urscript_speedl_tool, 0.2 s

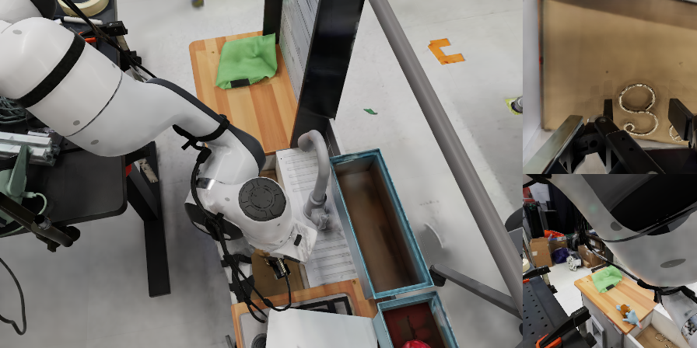R 26 868 233, 8 100 2, -37 1 93, 57. Camera 959, 0 89 45, 100 0 0

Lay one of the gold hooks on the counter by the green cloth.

speedl(in_tool([-0.004, 0.002, 0.040, 0.00, 0.00, 0.00]), a=5)
rq_move(91)
